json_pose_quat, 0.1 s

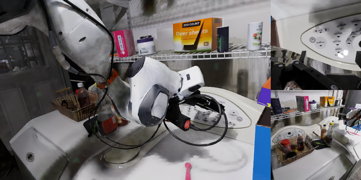R 754 -185 141, 78 -19 -59, 24 97 1, 89. Camera 200 -481 416, 58 76 -29, 76 -63 -13
{"arm": {"position": [0.754, -0.185, 0.141], "rotation": [0.449, 0.108, 0.885, -0.051], "gripper": 0.089}}

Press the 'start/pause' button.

{"arm": {"position": [0.755, -0.185, 0.140], "rotation": [0.450, 0.107, 0.885, -0.052]}}
